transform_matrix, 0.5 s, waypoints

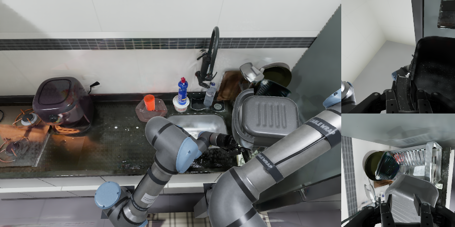R 168 -581 574, 62 0 -78, -78 0 -62, 47. L 171 -374 321, -51 -50 70, 83 -49 26, 32. Camera -158 13 1083, 56 -3 -83, -3 -100 1
right matrix: 0.004 -0.781 0.624 0.168 -1.000 -0.004 0.001 -0.581 0.001 -0.624 -0.781 0.574; gripper: 0.047
left matrix: -0.205 0.834 -0.513 0.171 -0.716 -0.485 -0.503 -0.374 -0.668 0.264 0.696 0.321; gripper: 0.032

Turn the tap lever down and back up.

right matrix: 0.004 -0.781 0.624 0.168 -1.000 -0.003 0.001 -0.581 0.001 -0.624 -0.781 0.573; gripper: 0.046
left matrix: -0.619 0.637 -0.459 0.220 -0.433 -0.765 -0.477 -0.453 -0.655 -0.097 0.749 0.321; gripper: 0.000
